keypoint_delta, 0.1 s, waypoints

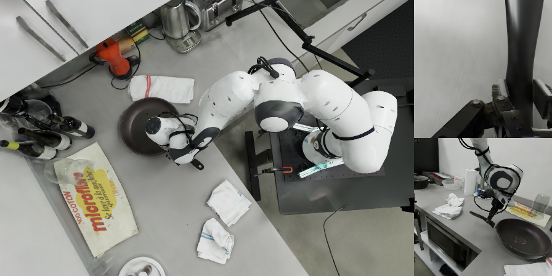R -123 1151 149, 22 96 -16, -63 2 -78, 31. Camera 1448, 0 98 19, 100 0 0

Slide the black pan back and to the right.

R479503506521499518485498471
